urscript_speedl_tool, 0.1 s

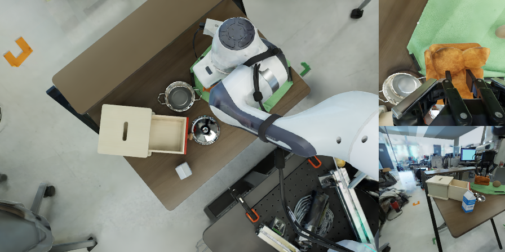R 98 902 222, 3 100 1, 98 -2 -20, 30. Camera 1003, 0 100 8, 100 0 0

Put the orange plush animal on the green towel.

speedl(in_tool([0.016, 0.011, 0.036, 0.00, 0.02, -0.02]), a=5)
rq_move(255)
